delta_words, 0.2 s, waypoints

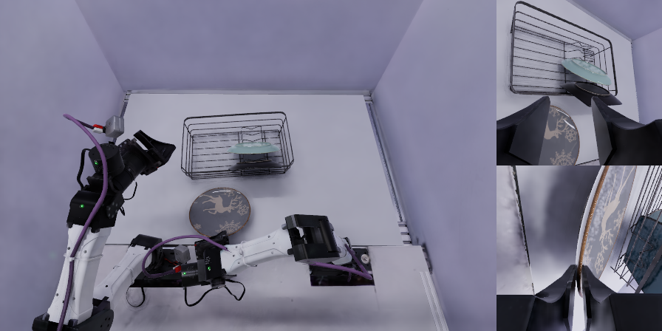R -89 886 240, -20 69 70, -12 -72 68, 5. L -234 633 408, 28 34 90, 77 -64 0, 45. Camera 962, 0 87 49, 100 0 0

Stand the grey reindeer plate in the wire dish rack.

R right 10 up 80 near 10 tipnear 12 cw 5 tipleft 11 close 5 L right 1 near 1 tipaway 0 close 1
